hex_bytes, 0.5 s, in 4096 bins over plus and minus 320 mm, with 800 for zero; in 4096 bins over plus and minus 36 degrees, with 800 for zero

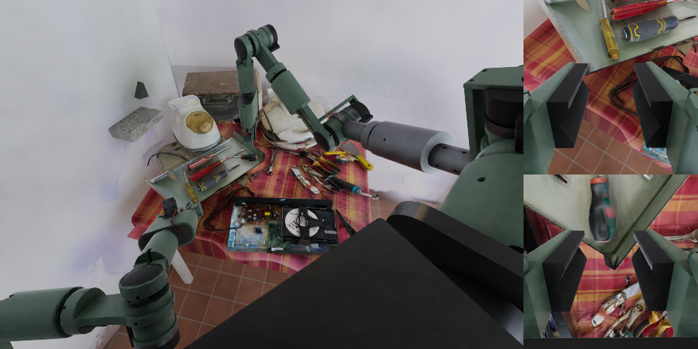R -38 584 686, 3 99 10, 20 -10 98, 31. L -204 540 361, -16 64 76, 95 -11 29, 29. Base. Head -32 48. Camera 804, 0 75 67, 100 0 0

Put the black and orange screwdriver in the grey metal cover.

4DC83D7EC80A7E980A92A80080080080080080098D8008007F8800800
